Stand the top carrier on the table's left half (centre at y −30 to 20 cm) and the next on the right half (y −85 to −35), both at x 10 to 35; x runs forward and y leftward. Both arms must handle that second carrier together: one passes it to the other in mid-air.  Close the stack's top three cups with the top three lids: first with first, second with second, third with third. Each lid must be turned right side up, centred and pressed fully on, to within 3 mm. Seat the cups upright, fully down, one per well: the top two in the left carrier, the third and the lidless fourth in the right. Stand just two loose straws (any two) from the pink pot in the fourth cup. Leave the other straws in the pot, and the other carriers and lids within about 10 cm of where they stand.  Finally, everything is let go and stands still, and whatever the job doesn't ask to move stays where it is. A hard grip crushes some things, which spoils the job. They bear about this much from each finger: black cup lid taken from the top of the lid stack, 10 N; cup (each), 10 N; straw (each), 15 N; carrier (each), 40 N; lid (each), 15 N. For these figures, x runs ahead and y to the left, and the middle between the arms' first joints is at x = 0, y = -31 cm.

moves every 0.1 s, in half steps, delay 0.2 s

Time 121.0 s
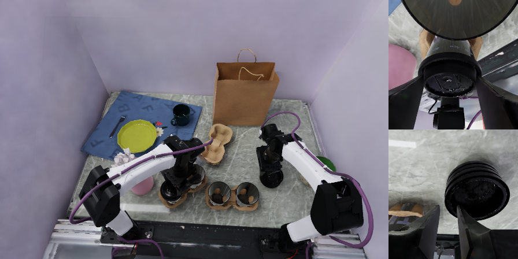C557 R573715340500599516600500503027 L479706322500600500566500425074

L496506496
L496506496
L496506498
L496506498
L496504498
L496504498
L496506498
L496506496
L496506498
R498508504502498498500 L496504498
R497516508 L496504498
R497518508 L496504498
R499518508 L496504498
R498518506 L496504498
R498520504 L496504498
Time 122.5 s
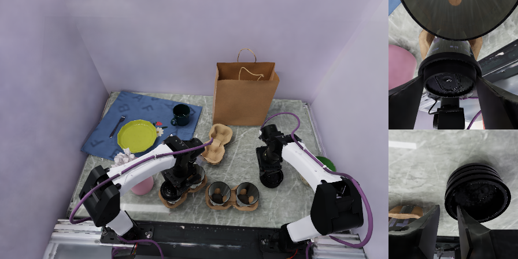C557 R573716340499598517600500503027 L479706322500600500566500425074

R498520502 L496504498
R500520500 L496504498
R500516500 L496504498
R500512502 L496504498
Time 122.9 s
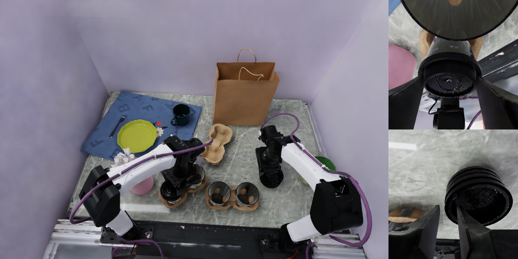C557 R573718340499598517600500503027 L479706322500600500566500425074

R500508504 L496504498
R500506502 L496504496
R500508502 L496504498
R500508500 L496504498
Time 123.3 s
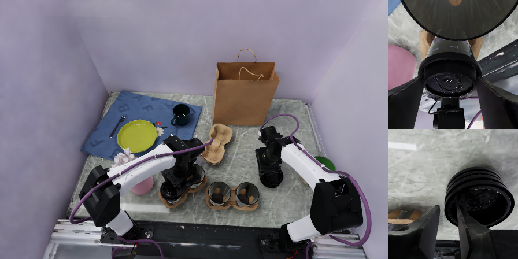C557 R573719340499598518600500503027 L479706322500600500566500425074

R500506500 L496504498
R500504500 L496504498
R500502500498500498482 L496504496
R500502500498500498482 L496504498
